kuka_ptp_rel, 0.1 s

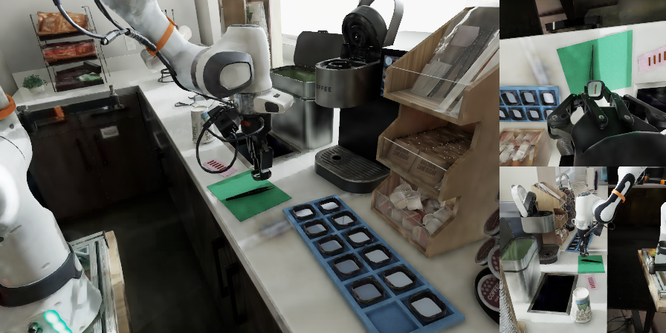R joints -1 4 11 -138 -4 143 20, 493 81 60, 2 -2 -100, 15 99 -2, 41. Camera 193 -551 468, 34 80 -49, 89 -44 -9

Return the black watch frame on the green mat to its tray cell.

PTP_REL {A1 -0.70, A2 -0.27, A3 -0.71, A4 -0.41, A5 0.04, A6 0.30, A7 -1.50}
GRIP(1.2)
